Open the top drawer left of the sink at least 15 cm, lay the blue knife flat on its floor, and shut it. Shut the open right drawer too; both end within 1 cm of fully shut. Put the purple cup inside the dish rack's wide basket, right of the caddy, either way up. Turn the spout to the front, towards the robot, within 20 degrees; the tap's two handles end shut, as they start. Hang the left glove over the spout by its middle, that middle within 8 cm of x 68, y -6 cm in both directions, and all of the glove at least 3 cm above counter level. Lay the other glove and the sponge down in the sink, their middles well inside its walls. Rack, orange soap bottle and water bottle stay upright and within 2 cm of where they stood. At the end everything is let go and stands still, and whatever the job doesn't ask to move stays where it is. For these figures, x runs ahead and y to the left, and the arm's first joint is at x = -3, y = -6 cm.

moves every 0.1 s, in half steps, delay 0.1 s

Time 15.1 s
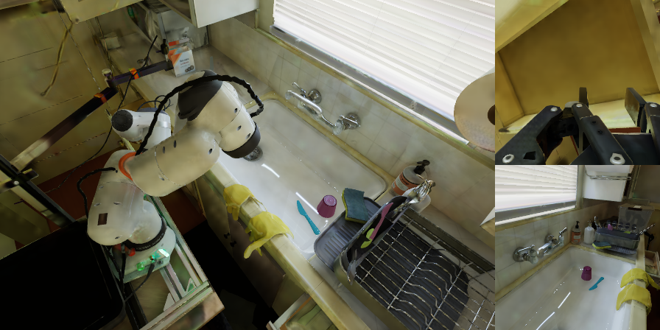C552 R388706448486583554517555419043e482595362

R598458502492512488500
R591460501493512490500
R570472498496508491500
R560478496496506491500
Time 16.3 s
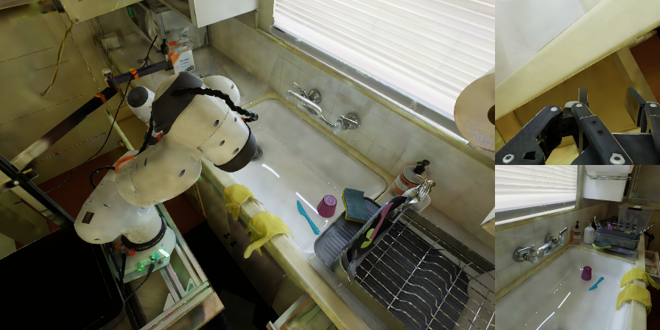C552 R411695451497588548507548412043e478583342

R529490500499500494500e480478485
R522494499499500494500e481478492
R515496499499498494500
R513498498499498494500
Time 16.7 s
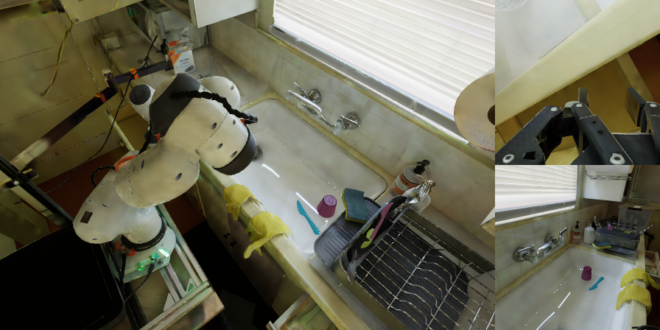C552 R414694451497588547506547412043e478582340

R511498499499498494500
R511498499499498494500
R511498499501498493500
R509498500501498493500
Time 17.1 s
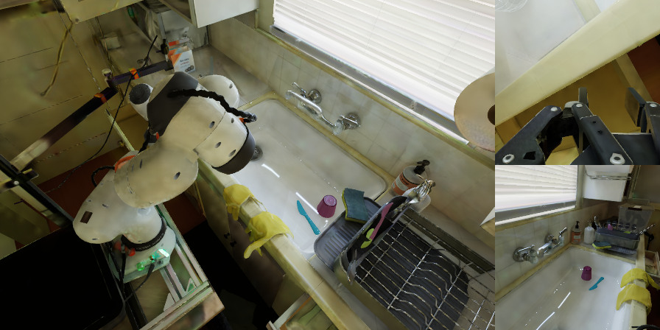C552 R414693451498588547506547412043e477581340

R506500499
hold
hold
hold
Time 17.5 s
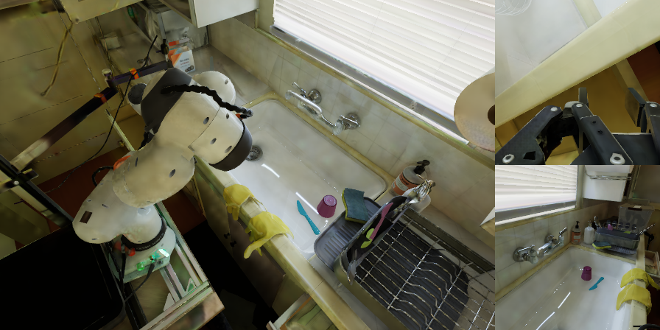C552 R415693451500588547508547412043e475579340

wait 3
R520500510501504502500e510510493
R586502532499516498500e520520486
R686508556497534495500e537538471
R804524562493554490500e554562455
